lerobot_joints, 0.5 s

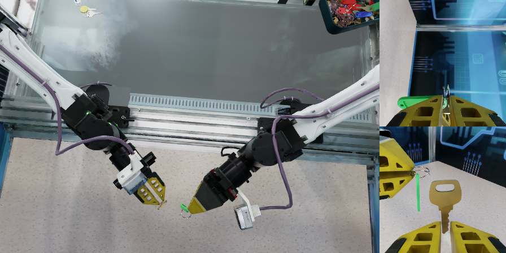R joints 52 49 18 24 9 -4, 218 -61 204, 71 69 -13, 70 -71 8, 6. L joints -57 63 23 39 -11 -91, 227 15 233, 70 -72 -3, 2 -2 100, 5. Camera 168 4 752, -20 -2 -98, -8 100 0
{"right_j1.pos": 52.3, "right_j2.pos": 49.1, "right_j3.pos": 17.8, "right_j4.pos": 23.7, "right_j5.pos": 8.6, "right_j6.pos": -3.9, "right_grip.pos": 6, "left_j1.pos": -56.8, "left_j2.pos": 63.0, "left_j3.pos": 23.3, "left_j4.pos": 38.5, "left_j5.pos": -11.1, "left_j6.pos": -90.7, "left_grip.pos": 6}

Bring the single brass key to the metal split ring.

{"right_j1.pos": 57.5, "right_j2.pos": 73.1, "right_j3.pos": 15.5, "right_j4.pos": 57.1, "right_j5.pos": 19.7, "right_j6.pos": 2.6, "right_grip.pos": 0, "left_j1.pos": -56.8, "left_j2.pos": 63.0, "left_j3.pos": 23.3, "left_j4.pos": 38.5, "left_j5.pos": -11.1, "left_j6.pos": -90.7, "left_grip.pos": 0}
